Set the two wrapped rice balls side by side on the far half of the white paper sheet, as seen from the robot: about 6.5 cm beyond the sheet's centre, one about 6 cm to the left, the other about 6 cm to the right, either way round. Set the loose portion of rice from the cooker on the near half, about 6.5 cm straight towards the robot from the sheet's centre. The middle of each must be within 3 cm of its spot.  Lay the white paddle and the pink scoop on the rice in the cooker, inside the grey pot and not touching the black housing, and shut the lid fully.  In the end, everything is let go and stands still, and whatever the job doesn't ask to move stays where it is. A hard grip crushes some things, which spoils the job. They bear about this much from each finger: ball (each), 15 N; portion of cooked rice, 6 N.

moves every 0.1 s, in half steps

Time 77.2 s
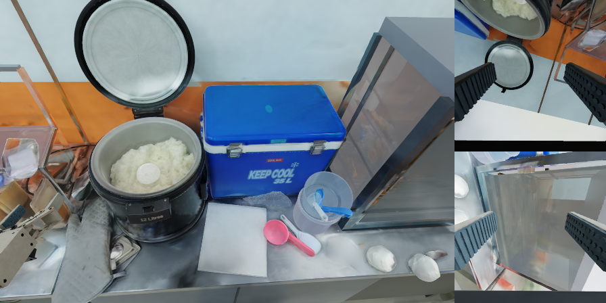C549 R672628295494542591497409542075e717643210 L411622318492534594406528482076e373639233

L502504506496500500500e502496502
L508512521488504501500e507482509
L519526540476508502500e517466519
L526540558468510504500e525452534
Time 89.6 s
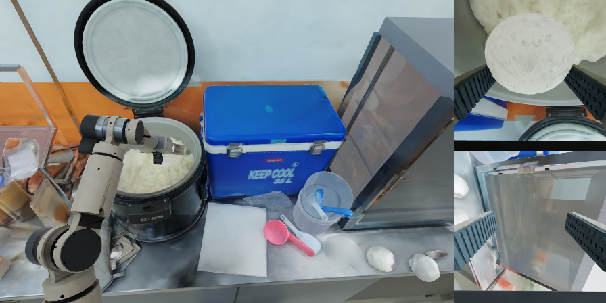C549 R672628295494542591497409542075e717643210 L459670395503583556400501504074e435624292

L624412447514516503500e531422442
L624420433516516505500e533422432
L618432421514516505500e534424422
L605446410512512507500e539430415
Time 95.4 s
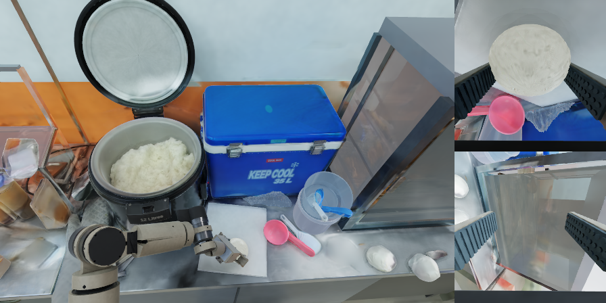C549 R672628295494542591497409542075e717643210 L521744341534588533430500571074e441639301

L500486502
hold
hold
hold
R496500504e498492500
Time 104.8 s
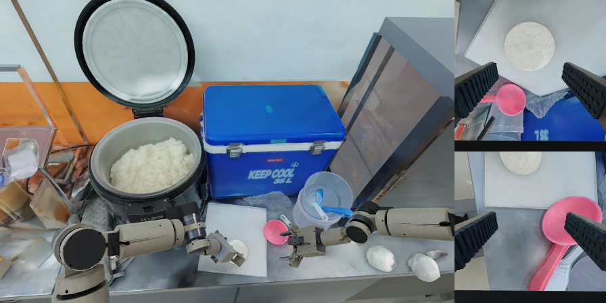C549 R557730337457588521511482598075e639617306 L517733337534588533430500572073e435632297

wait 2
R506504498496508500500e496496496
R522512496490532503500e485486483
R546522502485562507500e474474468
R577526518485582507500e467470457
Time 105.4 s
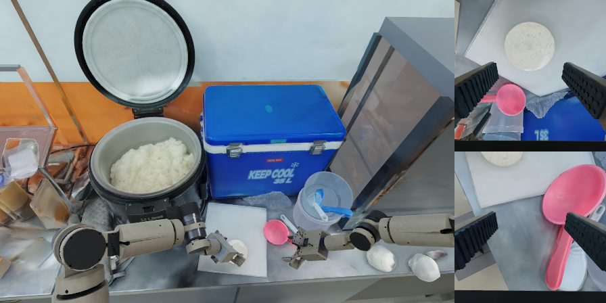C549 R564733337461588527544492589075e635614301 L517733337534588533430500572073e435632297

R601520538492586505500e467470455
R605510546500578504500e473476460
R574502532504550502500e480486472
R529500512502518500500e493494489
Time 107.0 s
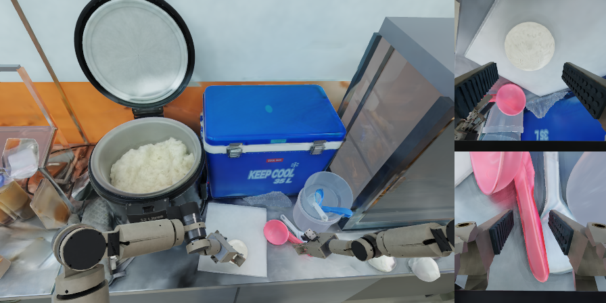C549 R579745348475587542580495559043e627617301 L517733337534588533430500572073e435632297

R498514504
hold
hold
hold
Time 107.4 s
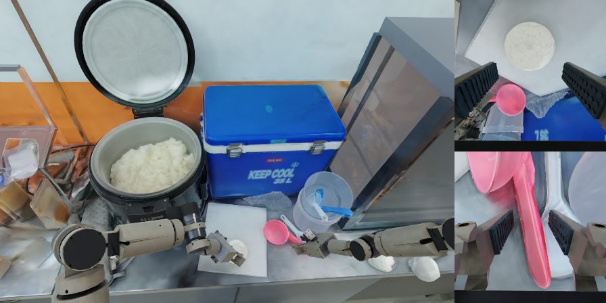C549 R579746349475587542580495559043e626619302 L517733337534588533430500572073e435632297

R500500500500502500460
R500500500500502500460
R500498500500500500468
R500500500500500500478
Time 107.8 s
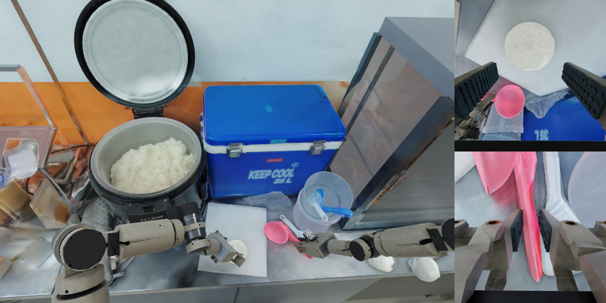C549 R579746349475587542581495558019e626619302 L517733337534588533430500572073e435632297

R500500500500500500482
R500500500500500500482
R500500500500500500482
R500488496
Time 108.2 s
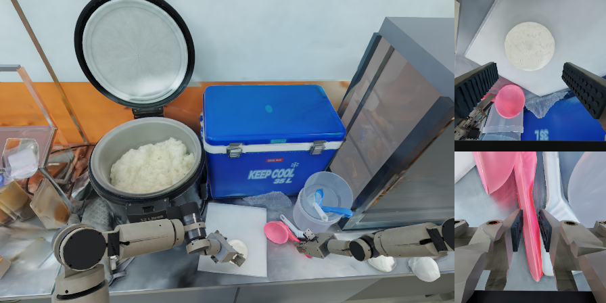C549 R579745348475587542581495559018e626618301 L517733337534588533430500572073e435632297

R501478492
R503472492500500500483
R503472492500500500488
R500472494500500502491
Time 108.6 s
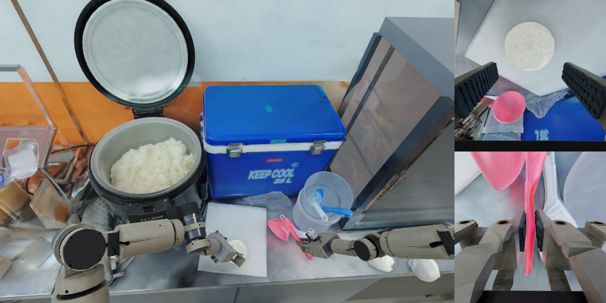C549 R580740346475588542581495559010e627614297 L517733337534588533430500572073e435632297

R500472494500500502491
R502472494500500500491
R502474494
R500486496
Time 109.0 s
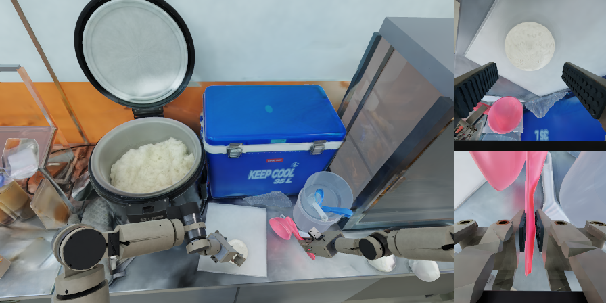C549 R580735345475588541581495559010e629610294 L517733337534588533430500572073e435632297

R500496500
hold
hold
R478478500508502505491e493492485
R430424501521506518491e480472450
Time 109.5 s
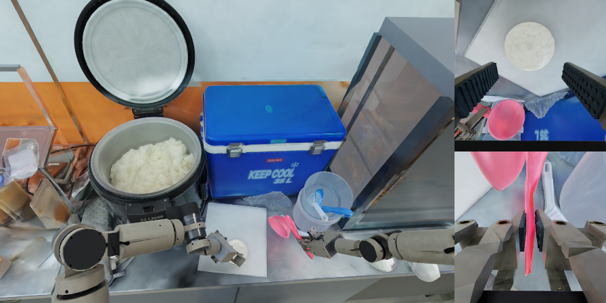C549 R576730345473584546582495557010e627608290 L517733337534588533430500572073e435632297

R391374488532508529491e470456415
R388358473538508533491e464454395
R413378463532506529491e468466399
R450422470521504516491e479480430
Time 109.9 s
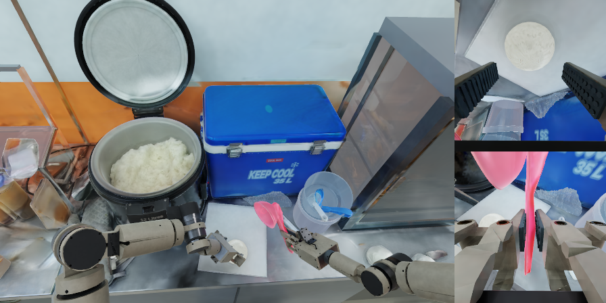C549 R556704340460564566586500552010e621600272 L517733337534588533430500572073e435632297

R483470487510502505491e492494471
R496494498
hold
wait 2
R493488510500504506491e505500508
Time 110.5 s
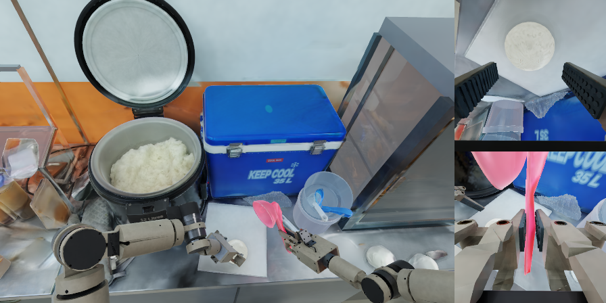C549 R554701340460561568586500551010e620599269 L517733337534588533430500572073e435632297

R475454538502516524491e505502512
R460412573505530544491e503502514
R458376597503542562491e503504516
R467350612502552578491e504504520
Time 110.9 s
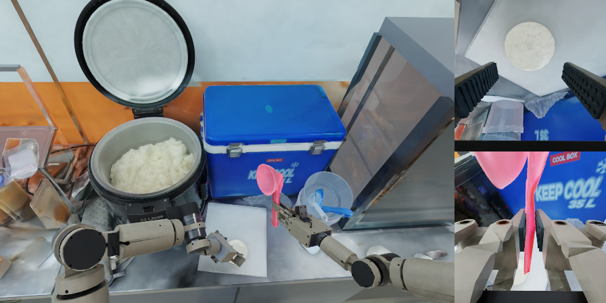C549 R547679357459543580590535527010e621600273 L517733337534588533430500572073e435632297

R489340616499558586491e504506524
R518348610495558590491e504506524
R541366597493558590491e504506522
R556392581492554584491e502508522
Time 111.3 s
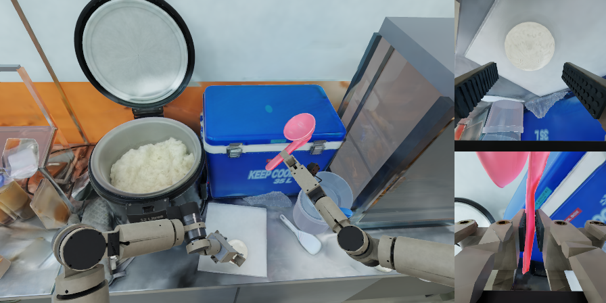C549 R552648380477524594551585491010e622601277 L517733337534588533430500572073e435632297

R558426561492544572491e505506518
R551454542494534556491e503504514
R532476523496520532491e503502508
R512492507497506510491e502500504
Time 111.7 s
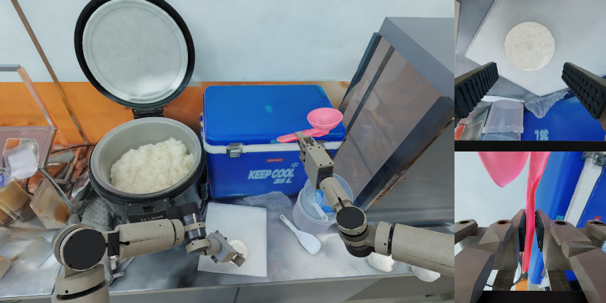C549 R561639388490522597517597480010e623602280 L517733337534588533430500572073e435632297

hold
hold
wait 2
L501492510504502500500e502496498
L507466541520508504500e511484491
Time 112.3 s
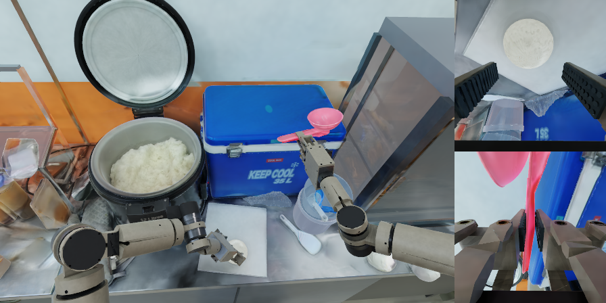C549 R561639388490522597517597480010e623602280 L517731339534587536431497573073e435630296

L514430575539516509500e523466482
L526394600553522512500e534454473
L536356611565526517500e541446463
L546324608575528522500e546440453
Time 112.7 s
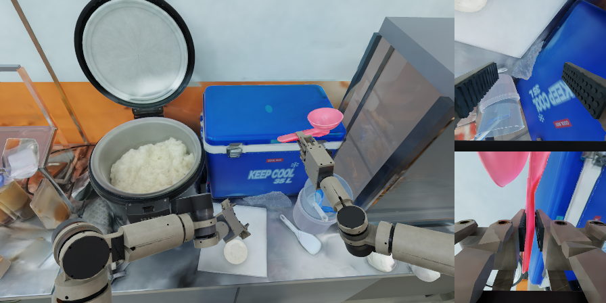C549 R561639388490522597517597480010e623602280 L523705361534568565447457573073e442621290

L557300591578530524500e548440448
L565288567578530524500e547444441
L569290541574528526500e545450441
L567306515568524525500e543460443
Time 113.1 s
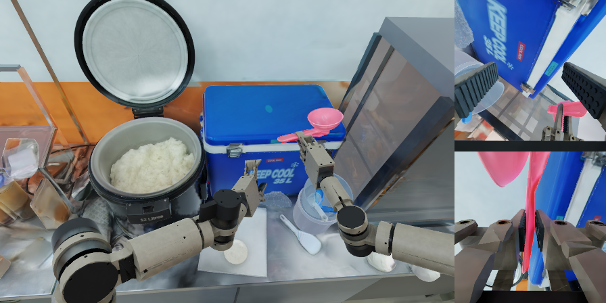C549 R561639388490522597517597480010e623602280 L537660374541531586473414544073e452610278

L560336497556520522500e536468451
L549378488541514517500e527478462
L529428490525508510500e516488477
L510474495510504505500e507496492
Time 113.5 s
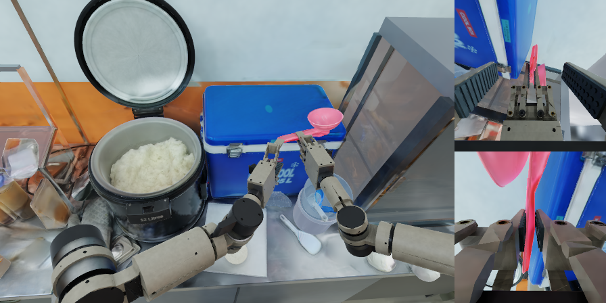C549 R561639388490522597517597480010e623602280 L546638372547513587486403522073e457606271

L502496498
hold
hold
hold
L503502508e506506506
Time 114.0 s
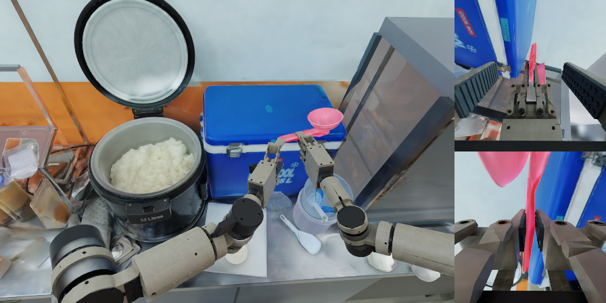C549 R561639388490522597517597480010e623602280 L546638372547513587486403521073e458606272

L514506531498498502500e512518523
L524512552e521534540
L528512558498502502500e523542546
L526508552e519540540
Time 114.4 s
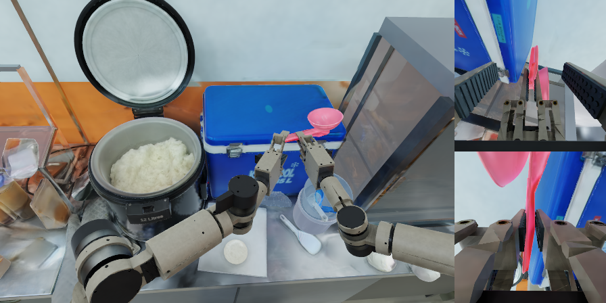C549 R561639388490522597517597480010e623602280 L551639383547514587488403522073e461612278

L517502535e516528525
L507504515e507512511
hold
hold
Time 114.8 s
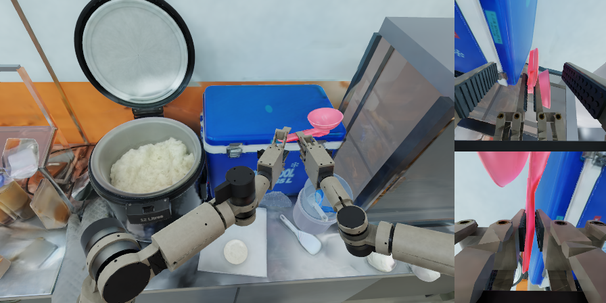C549 R561639388490522597517597480010e623602280 L552640386547515587488403523073e463615281

hold
hold
L500500500502500500460
L500500500502500500460
L500500500500500500460
